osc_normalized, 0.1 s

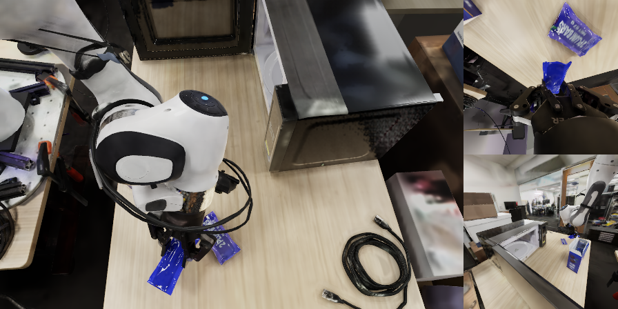R 448 -351 82, -25 -45 -86, 87 -49 0, 42. Camera 555 -446 705, 3 45 -89, 100 -6 0

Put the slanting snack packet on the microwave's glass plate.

[-0.002, 0.001, -0.016, 0.000, 0.000, 0.000, 0.02]
